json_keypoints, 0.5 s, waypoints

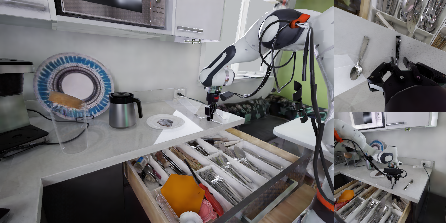R 657 -192 19, -1 0 -100, -39 92 1, 40. Camera -35 529 382, 82 -48 -32, -49 -87 4
{"arm": {"points": [658.2, -191.6, 139.0, 668.3, -219.1, 18.9, 645.0, -163.9, 19.2]}}

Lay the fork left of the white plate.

{"arm": {"points": [659.8, -192.8, 132.7, 663.6, -202.1, 12.7, 655.4, -183.6, 12.7]}}
